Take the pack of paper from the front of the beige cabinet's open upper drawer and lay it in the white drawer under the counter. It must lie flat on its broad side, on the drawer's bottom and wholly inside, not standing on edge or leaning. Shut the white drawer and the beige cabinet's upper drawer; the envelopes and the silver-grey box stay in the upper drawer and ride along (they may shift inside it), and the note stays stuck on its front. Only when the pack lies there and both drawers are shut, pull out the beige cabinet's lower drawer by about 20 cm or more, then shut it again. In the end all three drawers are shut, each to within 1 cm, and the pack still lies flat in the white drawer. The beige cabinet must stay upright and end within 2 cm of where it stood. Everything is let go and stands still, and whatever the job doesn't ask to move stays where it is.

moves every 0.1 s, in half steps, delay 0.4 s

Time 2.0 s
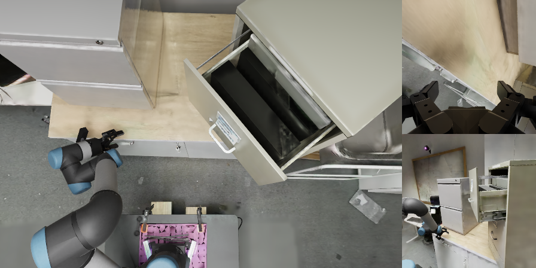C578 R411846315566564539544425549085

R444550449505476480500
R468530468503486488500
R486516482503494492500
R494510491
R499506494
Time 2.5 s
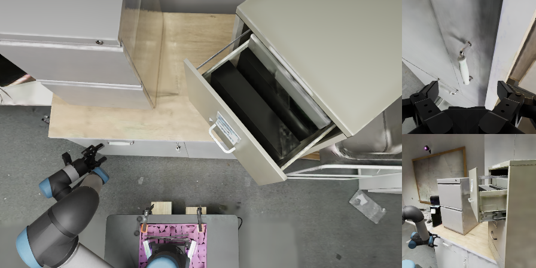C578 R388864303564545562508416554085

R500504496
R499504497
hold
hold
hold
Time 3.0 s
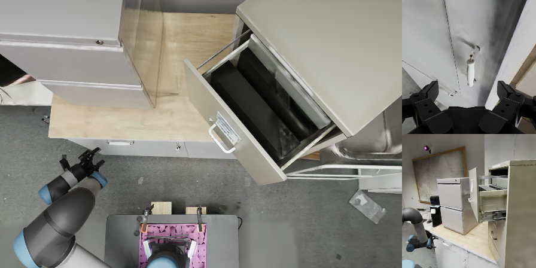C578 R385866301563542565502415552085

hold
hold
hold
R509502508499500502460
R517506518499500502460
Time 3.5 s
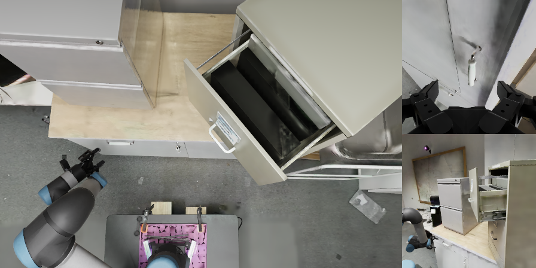C578 R385867300564541565501415552085

R525510525499500502460
R530514531
R532518532500500500460
R534518533500500500468
R532518532500500500482
R528514527500500500485
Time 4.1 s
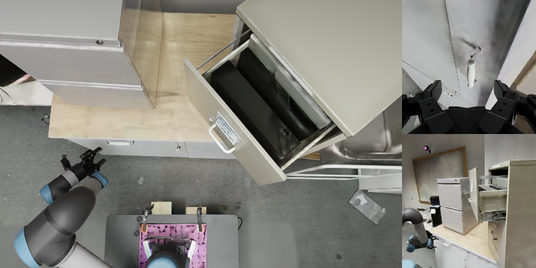C578 R386867302563542565502415553069

R526514526500500500490
R525512525
R523512524
R521510523
R521510520
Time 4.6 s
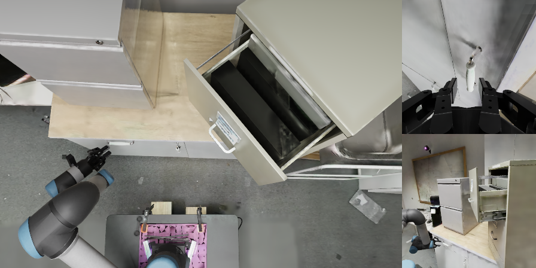C578 R390870306563542565502415553032

R519510519
R517508518
R516508517
R515506514
R513506513
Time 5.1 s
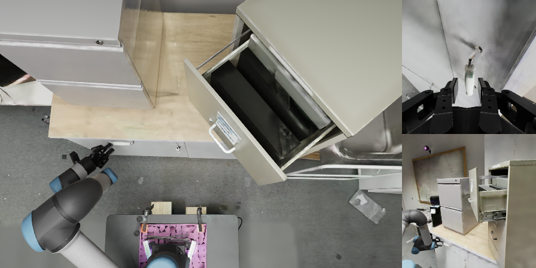C578 R394871309563541565501415553030

R511506512
R510506511
R510506511
R509504508
R509504508
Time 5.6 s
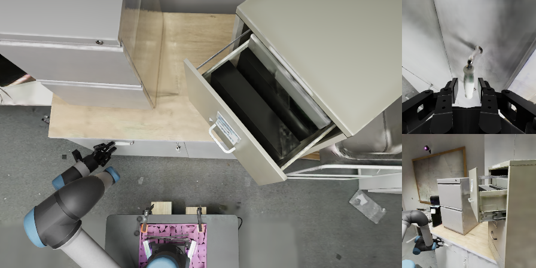C578 R396872312563541565501415553030

R507504507
R507504507
R507504507
R507504507
R507504507
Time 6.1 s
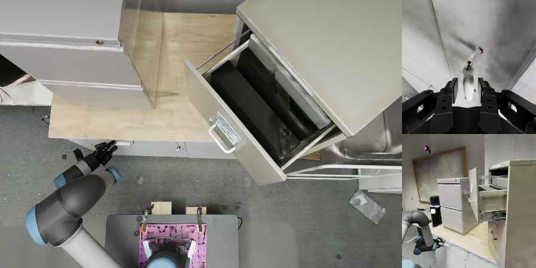C578 R397873313563541565501415553030

R507504507
R507504507
R507502507
R507502507
R506502506
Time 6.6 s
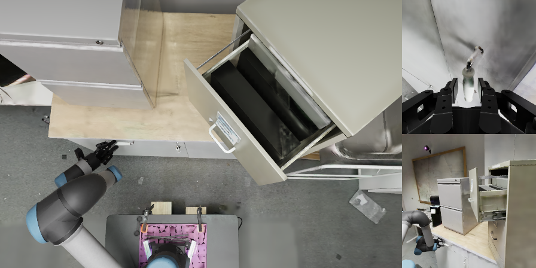C578 R398873314563541565501415553030

R504502505
R502502504
R503502502
hold
hold
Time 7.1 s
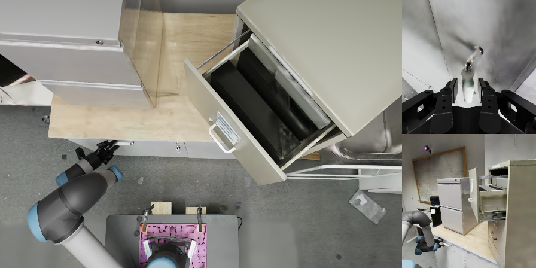C578 R398874314563541565501415553030

hold
hold
hold
hold
R500500500498500499470
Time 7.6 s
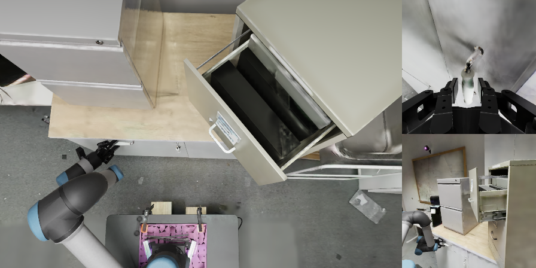C578 R399874315563542565502415553030

R500500500498500499470
R500500500498500499470
hold
R500498500500500500479
R498496499500500500488
R498496499500500500488
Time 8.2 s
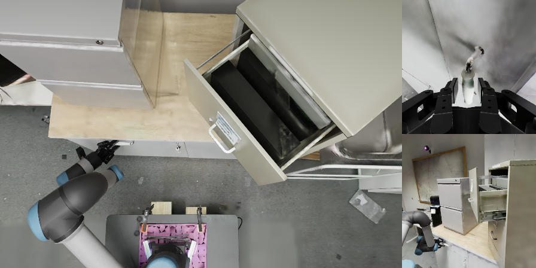C578 R399874315564542565502415553026

R498496499500500500488
R498496499
R498496499
R498496499
R498496499
R498496487
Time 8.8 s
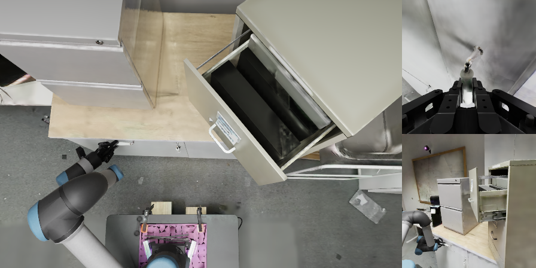C578 R399874315564542565501415553012

R499496476
R498496466
R498496458
R498496454
R499496452
R497496451
R499496457
R499496457
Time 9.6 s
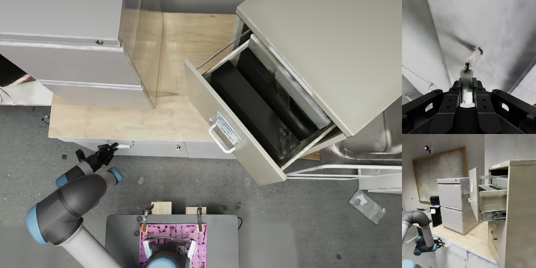C578 R399874311564542565502415553012

R499496457
R500496455
R498496454
R499496452
R499496452
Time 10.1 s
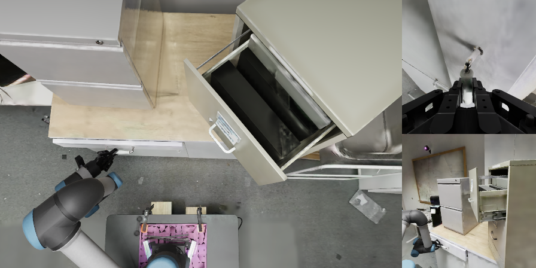C578 R399874304564542565502416553012

R499496452
R499496457
R499496457
R499496457
R500496455
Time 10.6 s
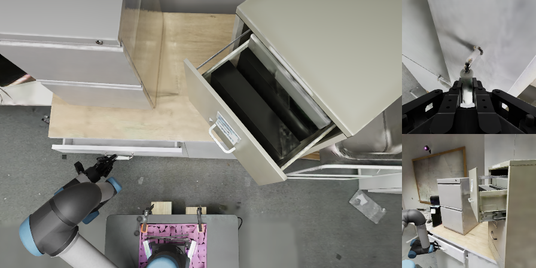C578 R398874297564542565502416554012

R499494452
R499494452
R499494452
R499494452
R500494458
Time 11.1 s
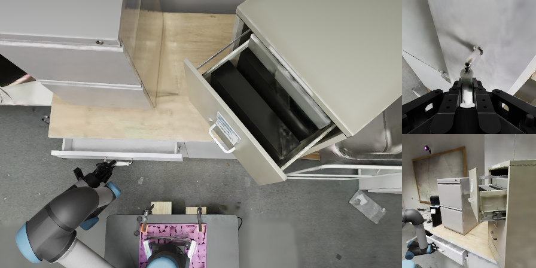C578 R398874290564542565502416554012

R500494458
R500494458
R499494457
R500494455
R501494453
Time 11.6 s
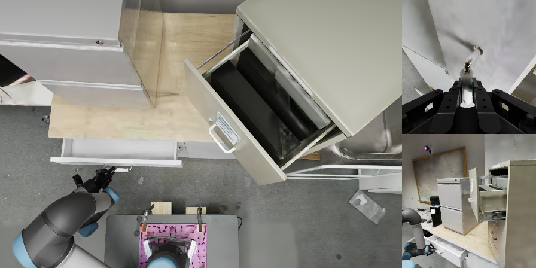C578 R398874283564542565502416554012

R501494453
R499494452
R500494458
R500494458
R500494458
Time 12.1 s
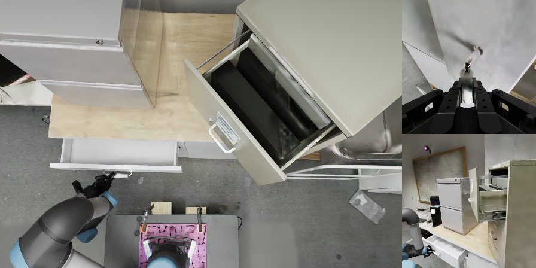C578 R398874276564542565502416554012

R500494458
R500494455
R500494455
R501494453
R500494455
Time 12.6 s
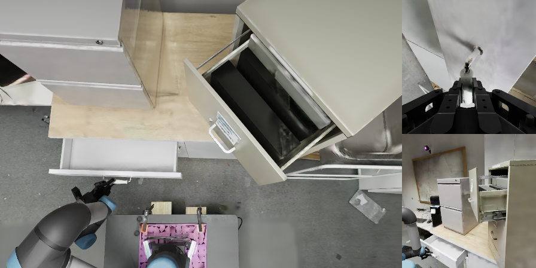C578 R397874269564542565502416554012

R500494458
R500494462
R500494465
R501494468
R502494471
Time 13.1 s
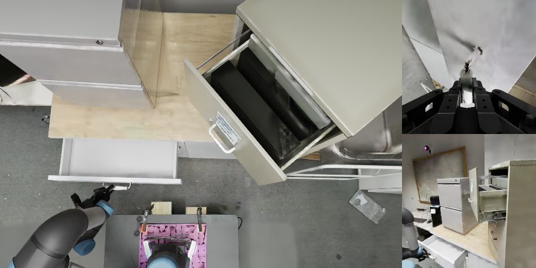C578 R397874262564542565502416554012

R502494473
R500494477
R501494479
R502494482
R502494482
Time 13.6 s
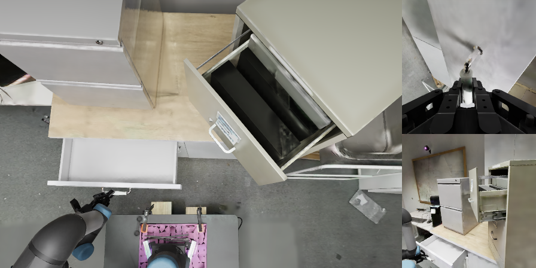C578 R397874256564542565502416554012

R502494485
R501494487
R502494489
R502494489
R501494491
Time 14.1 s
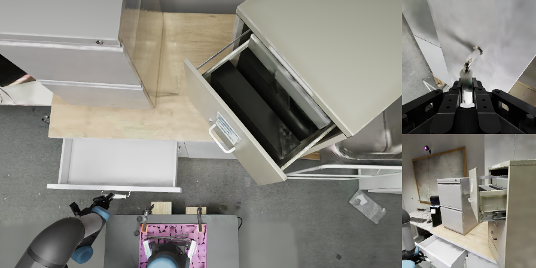C578 R397874252564542565502416553012

R503494492
R501494494
R501494494
R501494494
R501494494
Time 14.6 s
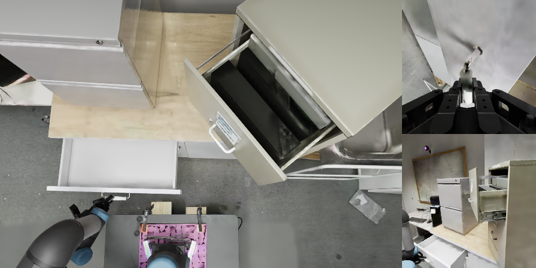C578 R397874250564542565502416553012

R501494494
R501494494
R503494495
R503494495
R503494495
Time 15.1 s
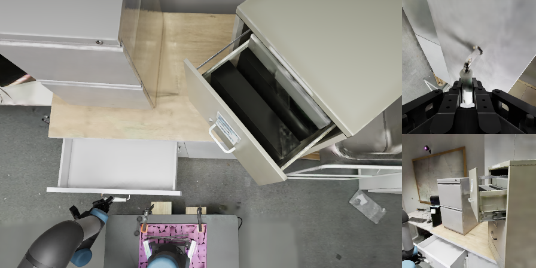C578 R397874249564542564502416553012

R500500500500500500490
R500500500
R499500502
R496500502
R495500504
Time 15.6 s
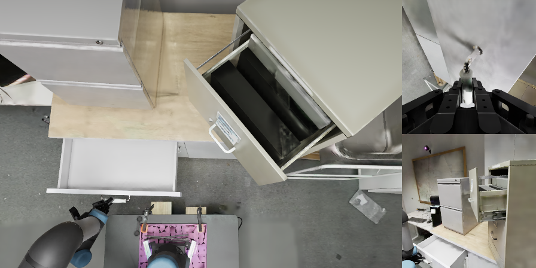C578 R397874248564542565502415553012

R495500504
R495500504
R495500504
R495500504
R495500504
R495500504
R493498503502500501520
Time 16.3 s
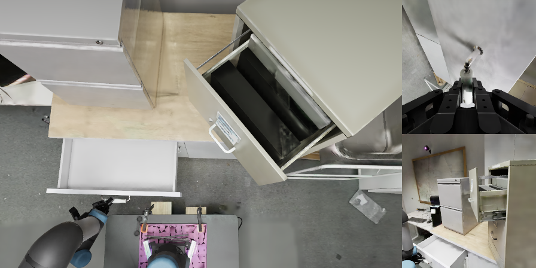C578 R397874247564542564502416554012

R493498503502500501520
R492496502502500501520
R490494501502500501520
R477482491502500501517
R468472480
R481436481504510509500
R497404486507518516500
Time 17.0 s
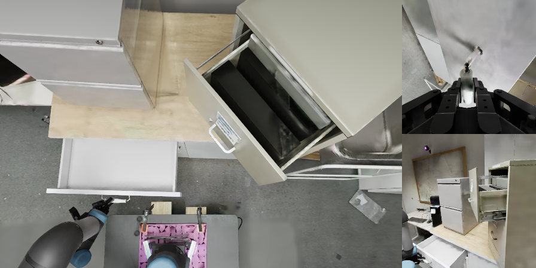C578 R397874247564542564502416554022

R523370498513530525500
R543346506516540531500
R560334514520546536500
R554370512515538528500
R559368515516540531500
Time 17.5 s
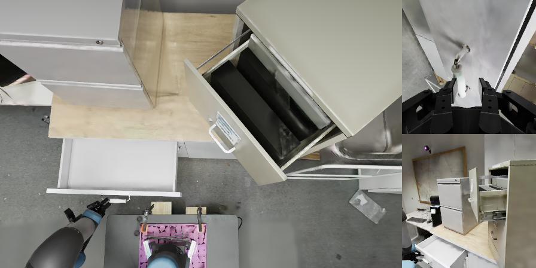C578 R394867246565543563506415552032

R562366517516540531500
R567354521518544535500
R573344522519548538500
R577340524521552539500
R579338525522552540500
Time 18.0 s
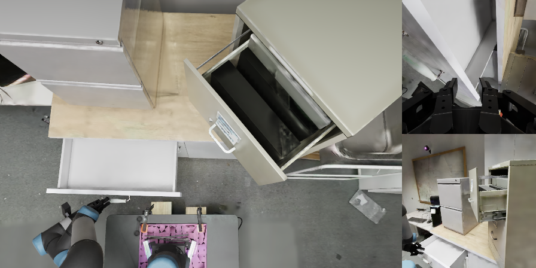C578 R401845247569548554529413541032

R577338527522554540500
R576338529524554541500
R576338529524554541500
R577340531524554541500
R577340531524552541500
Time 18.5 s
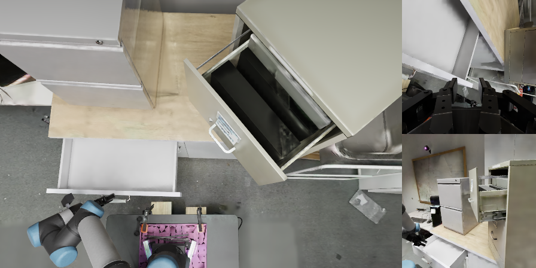C578 R411822251571557542553418522032

R577342531524552541500
R576342533525552539500
R576344533527552540500
R578346534527552540500
R578346534527552540500
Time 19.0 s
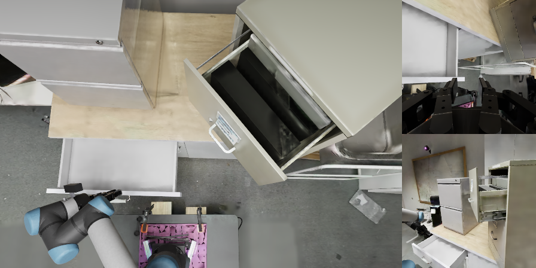C578 R423798255568567531571430496032

R578346534527552540500
R578348534528552538500
R577348536530552540500
R578350537530552540500
R578350537531550541500
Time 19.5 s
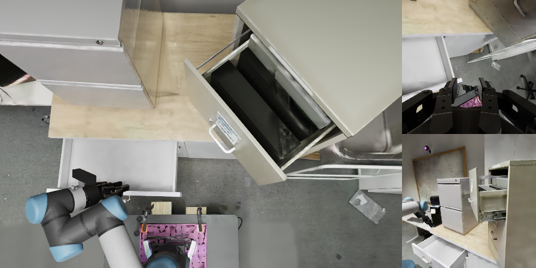C578 R434774260560577523579448467032

R580350538532550539500
R580352538532550539500
R580352538533550537500
R582354539533550537500
R582354539533548537500
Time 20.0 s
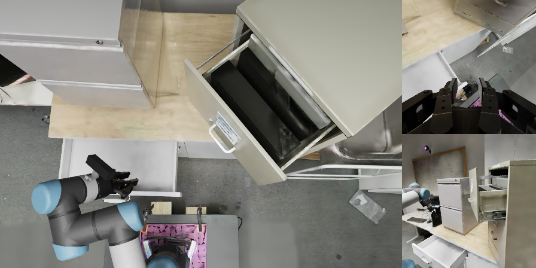C578 R446752266549585520575471440032

R583354540535548538500
R583356540536548537500
R585358541536548537500
R587360542537548535500
R589360543537548535500
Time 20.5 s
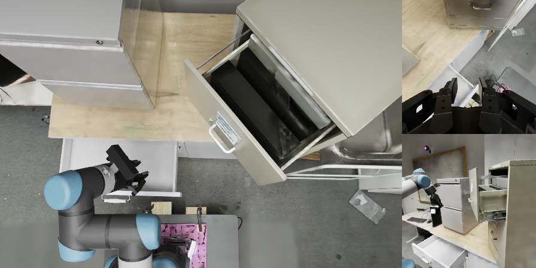C578 R457730271538589524560496420032

R590362544539548536500
R592364545539546536500
R593366548539546536500
R593366548540546534500
R596368550540546534500
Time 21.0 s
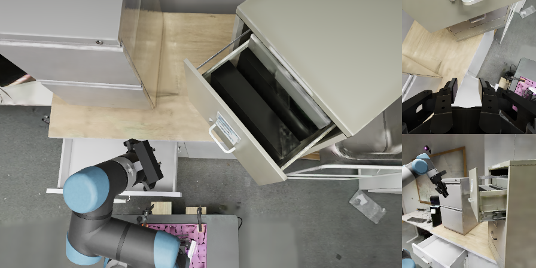C578 R470709277528590533537521410032

R598370551540546534500
R600372550542546535500
R604374553543546534500
R606378554543546534500
R609380556543546534500
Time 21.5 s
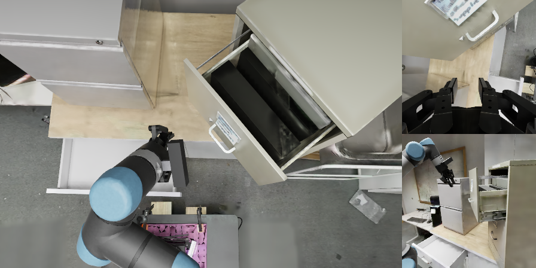C578 R483689283521587545509544411032

R611384560543544534500
R615388562543544534500
R616392563544544532500
R620394565544544532500
R610406558541540528500
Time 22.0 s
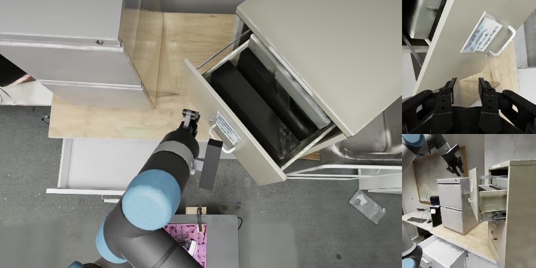C578 R498670291519579559480561424032

R600418555536536525500
R575442539526526519500
R551462527516516512500
R532480517510508506500
R520490510505504503500
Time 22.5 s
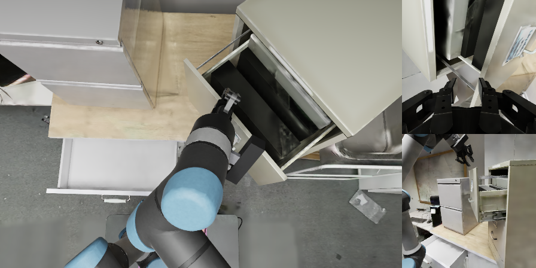C578 R514654299521568570454570446032

R512496507
R509498505
R507498504
R503500502
hold
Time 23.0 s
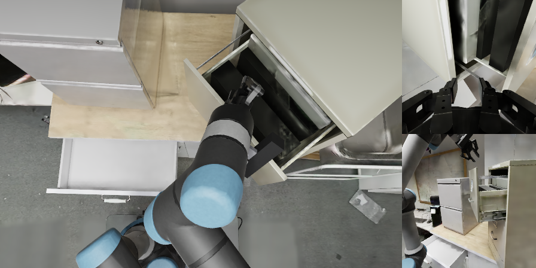C578 R521649303523563574445571457032

hold
hold
hold
hold
hold
